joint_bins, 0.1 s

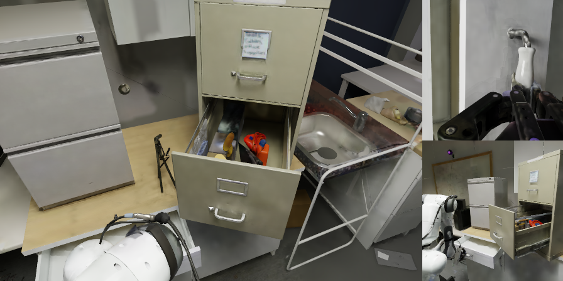R joints 17 23 22 -152 -126 117 69, 432 188 -90, 85 -15 -50, -51 -5 -86, 13. Camera -53 4 929, 75 -23 -63, -30 -95 -1

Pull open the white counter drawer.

129 127 129 126 130 127 129 0
